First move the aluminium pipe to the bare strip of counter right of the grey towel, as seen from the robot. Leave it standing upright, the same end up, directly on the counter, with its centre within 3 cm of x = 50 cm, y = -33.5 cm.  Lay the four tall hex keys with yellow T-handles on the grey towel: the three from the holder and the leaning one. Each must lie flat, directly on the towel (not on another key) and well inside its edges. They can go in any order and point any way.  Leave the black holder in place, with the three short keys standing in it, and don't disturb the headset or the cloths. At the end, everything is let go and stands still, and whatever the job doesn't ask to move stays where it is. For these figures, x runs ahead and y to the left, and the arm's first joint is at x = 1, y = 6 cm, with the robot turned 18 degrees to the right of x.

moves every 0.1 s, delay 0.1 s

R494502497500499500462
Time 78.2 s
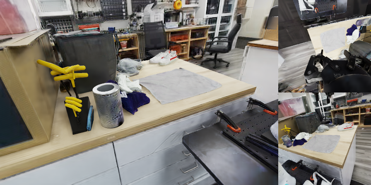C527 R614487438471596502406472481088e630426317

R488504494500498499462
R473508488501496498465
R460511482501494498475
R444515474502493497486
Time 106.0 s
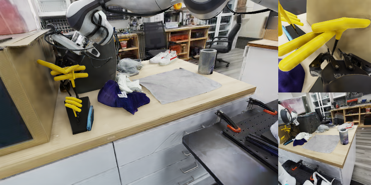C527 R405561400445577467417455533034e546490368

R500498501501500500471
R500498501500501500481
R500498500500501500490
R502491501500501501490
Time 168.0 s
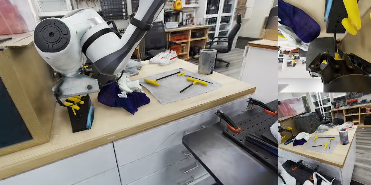C527 R429557395471556577406498466045e550460340

R480519504499493499500
R483514498499493498500
R486511494499493498500
R488508492499493498500
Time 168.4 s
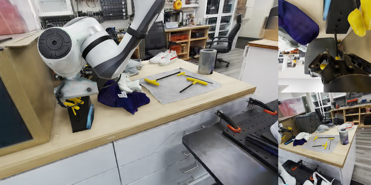C527 R427560399471556577406497467045e548464342

R489508491499493498500
R490508491499493498500
R491508491499493498500
R493507493499494498500
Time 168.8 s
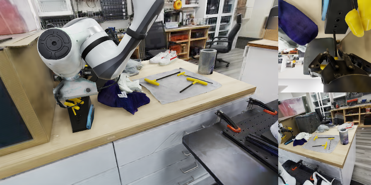C527 R425561398469556577406497465045e547465342

R495505495499496498500
R497502498
hold
hold
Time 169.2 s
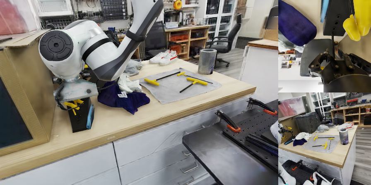C527 R424563397467557575408498461045e547466342

hold
hold
hold
hold
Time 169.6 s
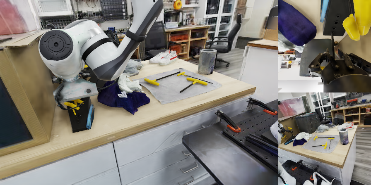C527 R423562397467557575408498460045e547466342

hold
hold
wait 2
R501499500500501500460
R501499499500501500460
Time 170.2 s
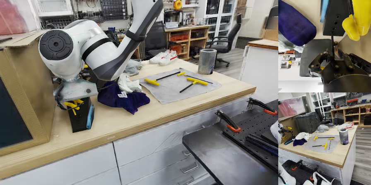C527 R423563397467558575408498460044e547466343

R501499499500501500460
R501499500501501500468
R502499500501501500478
R501499500501501500488
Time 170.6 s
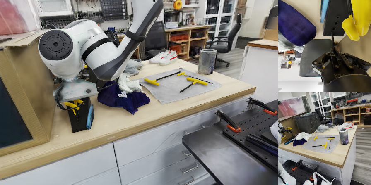C527 R423563397467558575408498460012e547466342

R503499497501501500489
R504499495501501500489
R504499493
R505499492
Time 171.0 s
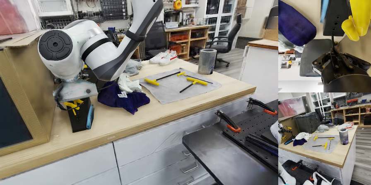C527 R424563397467558575408498461011e547466342

R505499493
R504499494
R504499494
R504499495
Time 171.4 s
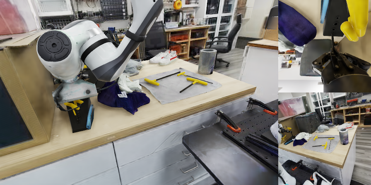C527 R424563396467557575408499461011e547466342

R504499495
R504499496
R504499497
R504499499
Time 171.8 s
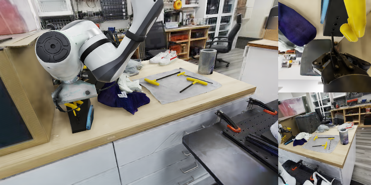C527 R424563395467557575408499461011e547465341

R503499500
R502499502
R501499502
R500499503
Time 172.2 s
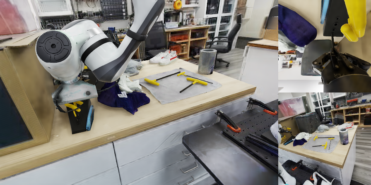C527 R425563394468557575408498461011e547465341

R499499503
R499499503
R499499503
R499499502
R499499502
R498499501
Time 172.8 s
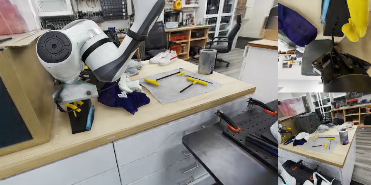C527 R425563394468557576408499462011e547464341

R498499500
R498499500
R498499500
R498494500
R499490500
R499484499
R500481499
R500482498
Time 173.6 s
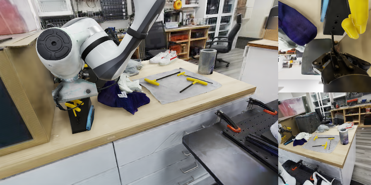C527 R425560395467557576408498462011e548464341

R501485498
R502491498
R502495498
R502498498
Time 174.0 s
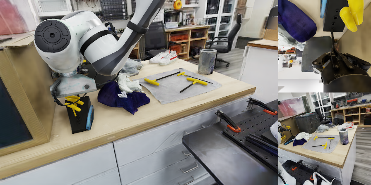C527 R424556395466556576408497461011e549462341

R502500498
R502500498
R502500498
R502500498
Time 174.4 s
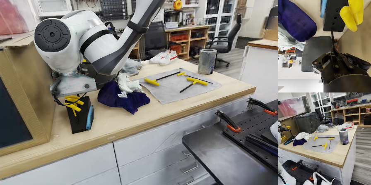C527 R424556395466556576408497461011e549461341

R502500498
R502500498
R501500498
R501501499
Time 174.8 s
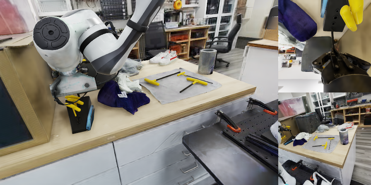C527 R425556395467557575408498461011e549461341

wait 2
R502494500
R502487500
R502477500
R503469501
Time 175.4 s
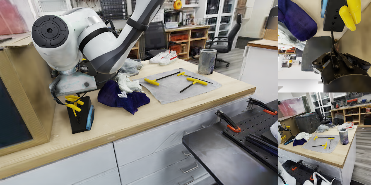C527 R425554394467557575408499461011e550460341

R517466507495501502490
R532467512491501503490
R554469520486505500490
R570471524481508496490
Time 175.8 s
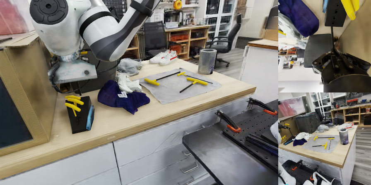C527 R429545396469560573407496464011e556453342

R581473525478513491490
R585475524477516488490
R587481524476517488490
R587487524475518488490
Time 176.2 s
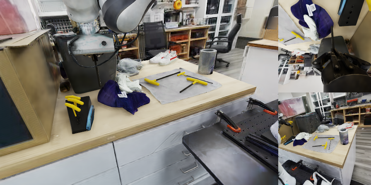C527 R453538404486578561402499479011e570441346

R586496526474518492490
R584502528473518494490
R582509530473517498490
R580515530473517501490
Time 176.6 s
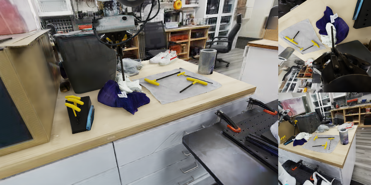C527 R479537411504593536400506497011e581434348

R577521531473517506490
R576526531473517508490
R573531533473517511490
R569534535474518514490
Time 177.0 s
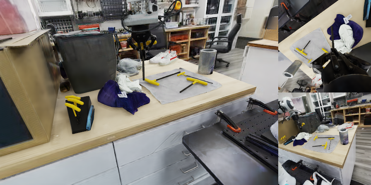C527 R504545419505600503401504512011e590432352

R567537536475518515490
R566539537475518515490
R560547536477517513490
R555554536477516511490
